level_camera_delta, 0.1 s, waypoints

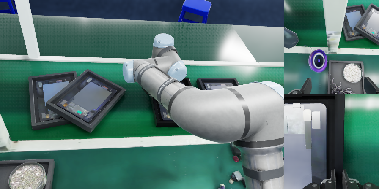R 158 830 801, 3 100 0, -99 3 -12, 14. L -385 433 322, -7 89 46, 99 0 15, 88. Camera 864, 9 71 70, 99 -12 0

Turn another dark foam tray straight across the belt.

R499499501500499500490
